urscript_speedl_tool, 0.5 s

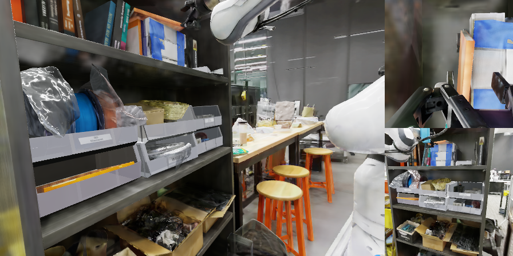R -16 -341 740, -57 -3 82, -6 100 0, 52. Camera 624, -1 11 99, 100 5 0

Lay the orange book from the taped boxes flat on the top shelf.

speedl(in_tool([0.000, 0.000, 0.085, 0.00, 0.00, 0.00]), a=5)
rq_move(103)
